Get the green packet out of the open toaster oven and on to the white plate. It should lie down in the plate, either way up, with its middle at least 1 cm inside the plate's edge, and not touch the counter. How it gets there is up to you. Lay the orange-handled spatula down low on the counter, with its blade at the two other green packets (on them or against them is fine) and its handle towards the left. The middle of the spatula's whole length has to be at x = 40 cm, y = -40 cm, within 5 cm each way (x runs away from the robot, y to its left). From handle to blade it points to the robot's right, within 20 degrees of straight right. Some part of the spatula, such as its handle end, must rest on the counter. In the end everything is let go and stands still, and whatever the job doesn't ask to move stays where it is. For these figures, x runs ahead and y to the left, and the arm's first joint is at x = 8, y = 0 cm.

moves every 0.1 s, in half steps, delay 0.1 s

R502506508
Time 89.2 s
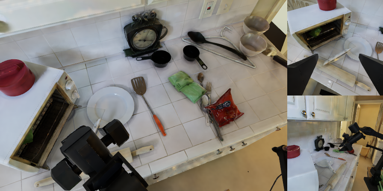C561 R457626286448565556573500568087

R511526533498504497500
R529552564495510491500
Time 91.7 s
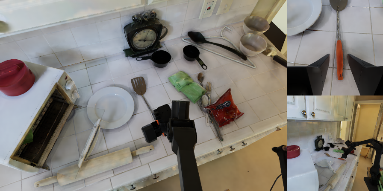C561 R514683322473581552590503543038

R503532505
R501522502
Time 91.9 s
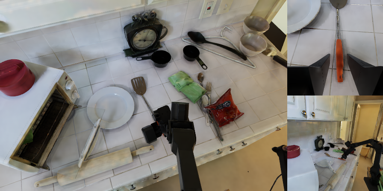C561 R514686322473580553590502543035

R499516503
R498514501
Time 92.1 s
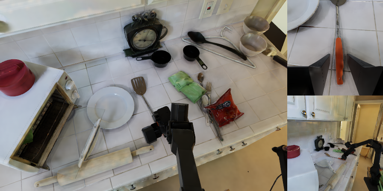C561 R514688322473581553590502543035

R498508501499498498465
R500504500499500498465
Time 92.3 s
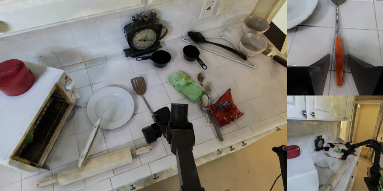C561 R514690323473581553590502543028

R500500500500500500479
R500502500500500500487
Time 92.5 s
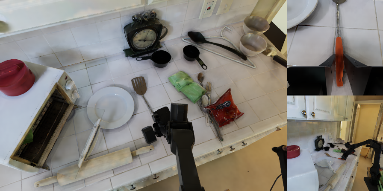C561 R514690323473581552590502543013

R500502500500500500487
R500502500500500500487
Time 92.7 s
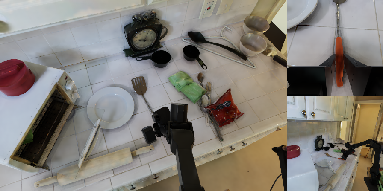C561 R514690323473581553590502543013

R501488497
R502474495
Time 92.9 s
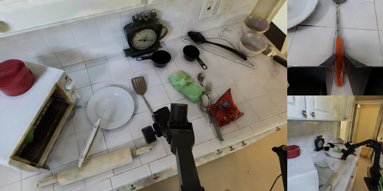C561 R514690323473581553590502543013

R506450478
R511432462
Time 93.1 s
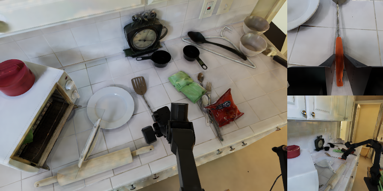C561 R515687321473581552590503542013

R511420455
R513416458
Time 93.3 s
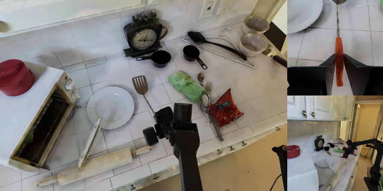C561 R515682318473581552591503542013

R510428465
R509440472
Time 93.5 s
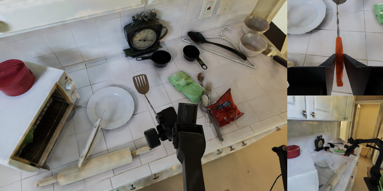C561 R517673314473581552591503542013

R505464484
R502478492
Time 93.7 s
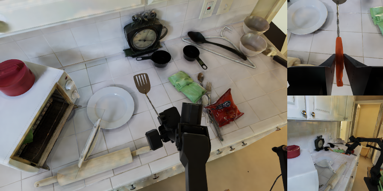C561 R518666311473581552591503542013

R501492497
R500494500
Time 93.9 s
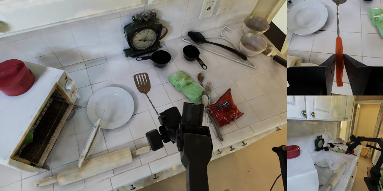C561 R518665310473581552591503542013

R499496503
R498496501
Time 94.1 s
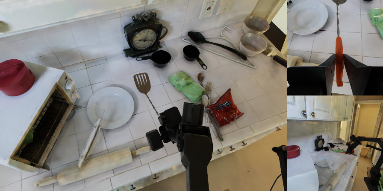C561 R518665310473581552591503542013

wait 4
R493498499499498498490
R474496494500492496490
R450494484499484494490
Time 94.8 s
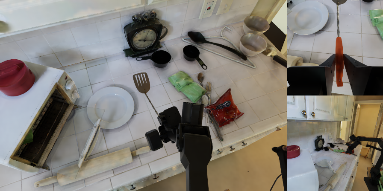C561 R517664310473581552590502544013

R427494472497478490490
R412490462497474486490
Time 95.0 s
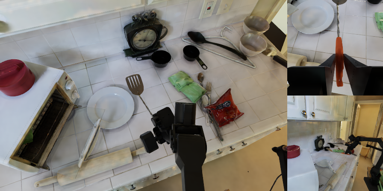C561 R511664308472582550587500549013

R401486450498468485490
R398486440500466484490
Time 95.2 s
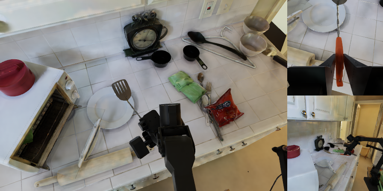C561 R501662304471584546581496559013

R402484431502464483490
R410484425503464480490
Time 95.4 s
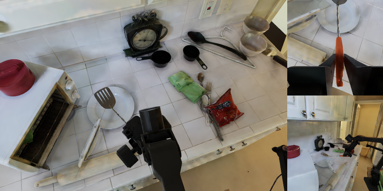C561 R491661298470586542572491569013

R419482422505464481490
R433484421507466484490
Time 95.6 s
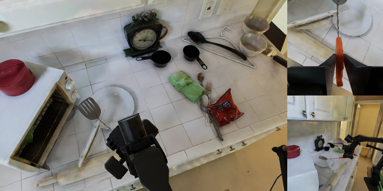C561 R481659291471587539562486577013

R445484427507470487490
R460486440506476490490
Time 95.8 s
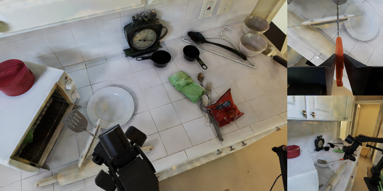C561 R475657283470588538551481584013

R472490454504482491490
R487494473503490494490
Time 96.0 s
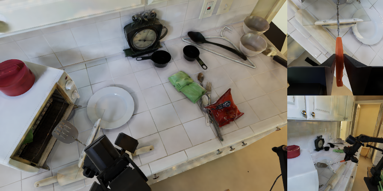C561 R471656278470588537544478587013

R496498489
hold
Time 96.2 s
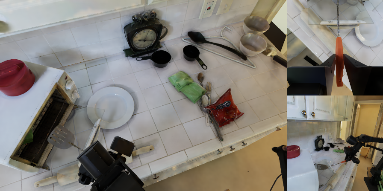C561 R469655275471588537540476589013

hold
hold
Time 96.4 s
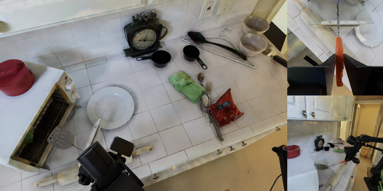C561 R469655275471588537539476589013

hold
R494496506
R474488515501498502490
R445478529
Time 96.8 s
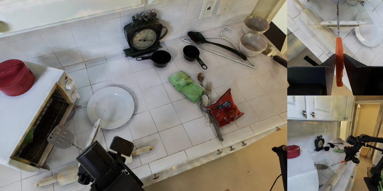C561 R469655275471588537540476589013

R419474539502496503490
R397476546502494503490
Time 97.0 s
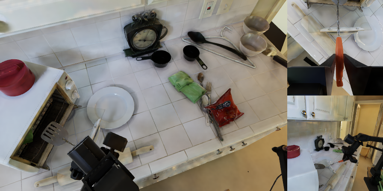C561 R462653279470588537539476589013

R384482547502494503490
R373490544501494506490
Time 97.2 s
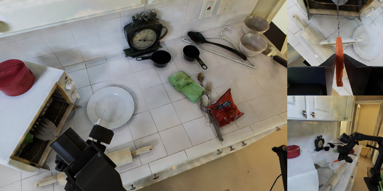C561 R451651284468587537537476590013

R371500536501494506490
R379510526502494503490
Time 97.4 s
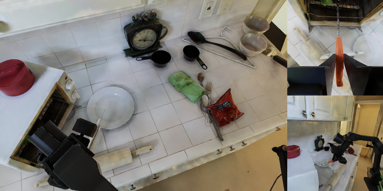C561 R439650288466586537536476590013

R396516519502494503490
R420516513
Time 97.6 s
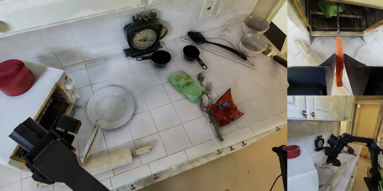C561 R427652291464586537534475591013

R453512506
R480504502
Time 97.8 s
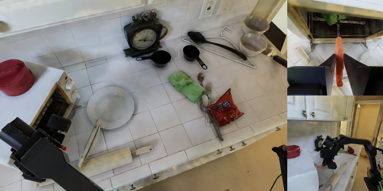C561 R420654292463585536533476591013

R497504502
hold
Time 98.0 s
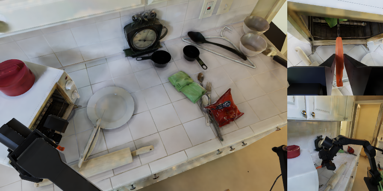C561 R418655292463585536533476591013

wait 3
R500504500498500497490
R502508499497500490490
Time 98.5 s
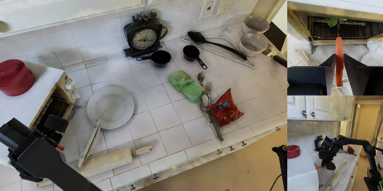C561 R418655292463586536533476591013

R502508499496500489490
R503508501496500489490
